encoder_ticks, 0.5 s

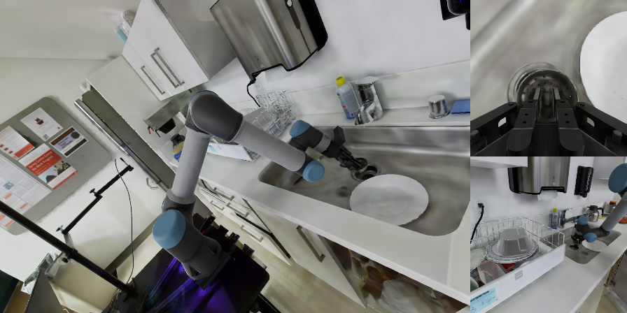R joints -203 -38 102 -180 -106 28, 670 -211 66, 27 -41 -87, -82 -57 1, 14. Camera 61 -732 751, 33 84 -43, 66 -53 -54
-262,1620,3207,5,846,2371,14

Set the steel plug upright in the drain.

-258,1660,3158,8,848,2381,0
